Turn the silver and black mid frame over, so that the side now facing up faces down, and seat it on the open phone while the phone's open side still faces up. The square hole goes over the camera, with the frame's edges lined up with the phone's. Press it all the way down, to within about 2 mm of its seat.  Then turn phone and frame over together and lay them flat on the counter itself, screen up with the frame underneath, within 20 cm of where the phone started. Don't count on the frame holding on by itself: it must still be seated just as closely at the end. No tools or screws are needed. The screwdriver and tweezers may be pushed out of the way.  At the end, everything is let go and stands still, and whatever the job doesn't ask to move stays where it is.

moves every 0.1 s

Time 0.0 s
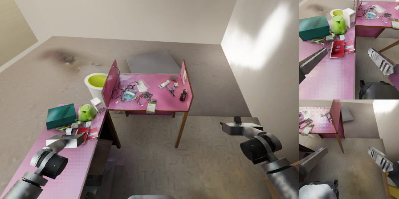C547 R612671364503569573600499497078e616634248 L394687358498568574600500503078e392636239 E500547

L508504500499501499500e501500502 B500500497
R501498502 L534510501497504496500e508500507
R501497502 L564521498494509494500e514501514
R501498501 L591528493491513493500e519500520
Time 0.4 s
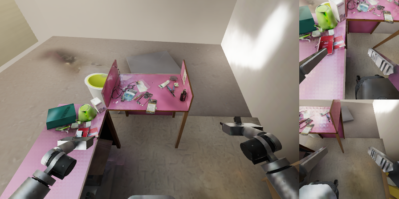C547 R612671364503569573600499497078e616634248 L412695355508574567600495494078e395636242 E500547

L610529485489516493500e523499525
L618526476488518494500e527497528
L619522466488521497500e530494530
L611515460490522500500e532492530
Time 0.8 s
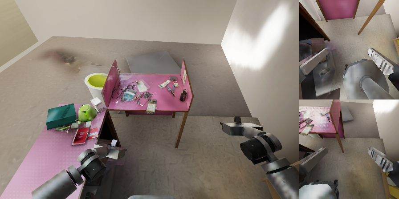C547 R612671364503569573600499497078e616634248 L461709341529584546594486468078e406635254 E500547

L598511457492522503500e533489529
L578507458495521507500e532487527
L558505464498518509500e529486524
L543502474500516509500e527485521
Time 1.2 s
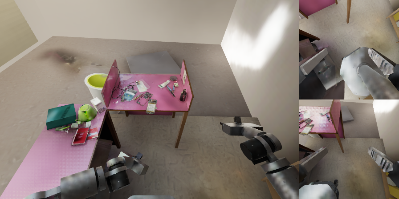C547 R612671364503569573600499497078e616634248 L490715323529591529582492443078e418630264 E500547

L528501484501513509500e523486517
L519497492502509506500e517489512
L512495498502505503500e509494506
L507495502e504497502
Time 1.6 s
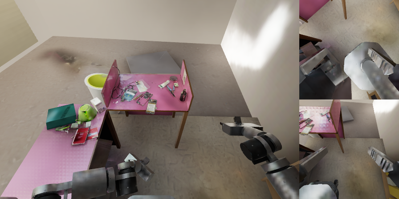C547 R612671364503569573600499497078e616634248 L495716319523593527576500434078e424626269 E500547

L506495503
L506495503
L506495503
L505495502
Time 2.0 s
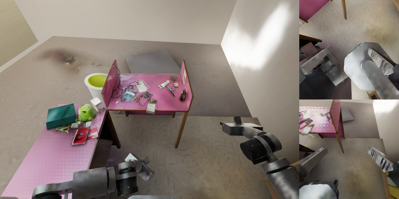C547 R612671364503569573600499497078e616634248 L495715319523593527575500434078e424626269 E500547

L503497501
L502499501
L502499501
hold
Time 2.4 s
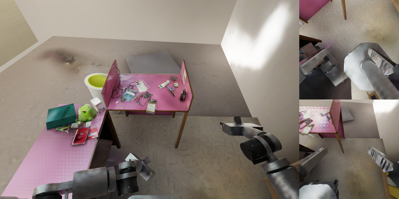C547 R612671364503569573600499497078e616634248 L496715319524593527575500434078e425626269 E500547

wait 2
Re500500500
R501499501500500498500e501500501
R503498503501500495500e501499502
R504496505502500492500e502499503
R505494506502500490500e503498504
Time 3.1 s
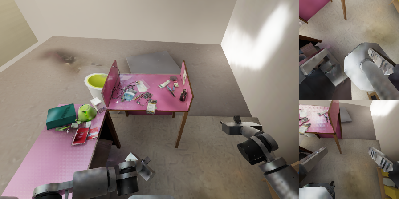C547 R613670366508567574600491497078e616633248 L496715319524593527575500434078e425626269 E500547

R505491508503500488500e503498505
R504488510505499486500e503498506
R502484512506499485500e504497506
R500480513508498483500e505497507
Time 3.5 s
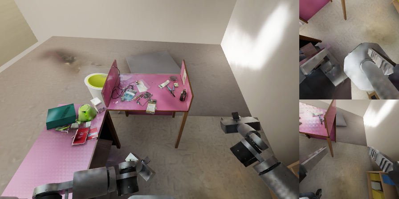C547 R614664370521557579595471496078e618632251 L496715319524593527575500434078e425626269 E500547

R496476514510497481500e505497507
R491474514510496481500e504496508
R484470514512494481500e504496508
R477467512514492481500e505496507
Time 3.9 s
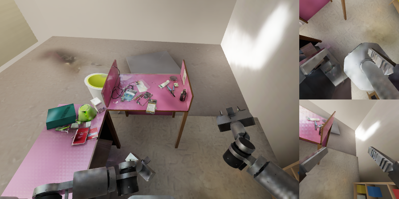C547 R609652376528536589584446496078e620631254 L496715319524593527575500434078e425626269 E500547

R469467509515490480500e505496507
R460468506516488480500e504496508
R452471502516486481500e504496508
R445475496516484482500e504496508
